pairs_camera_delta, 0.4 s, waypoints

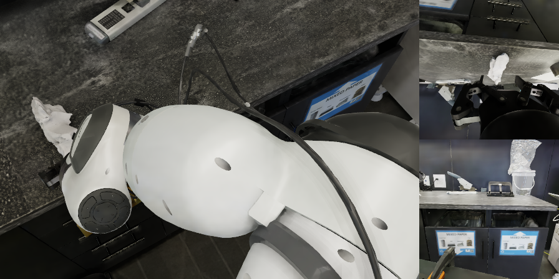R -282 29 858, -41 -19 89, -82 51 -26, 88. Camera 865, 0 -46 -89

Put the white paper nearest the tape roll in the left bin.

position x=-14 y=+10 z=+70 rotation rx=-0.1 ry=+1.0 rz=+1.5
